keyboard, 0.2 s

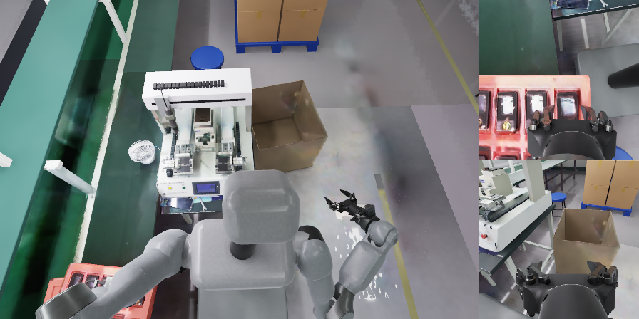R 437 1222 442, -35 59 73, 91 2 42, 89. L -425 1201 33, 2 98 21, 100 0 -10, 56. Camera 1462, -1 89 46, 100 1 0

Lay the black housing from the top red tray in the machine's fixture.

L> a2 f13 w1 q1 x1
